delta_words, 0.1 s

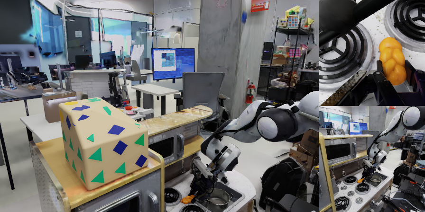R 164 762 930, -65 74 -18, -30 -3 95, 37. Camera 777, 0 28 96, 100 0 0

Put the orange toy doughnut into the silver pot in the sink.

R right 3 tipaway 0 close 37
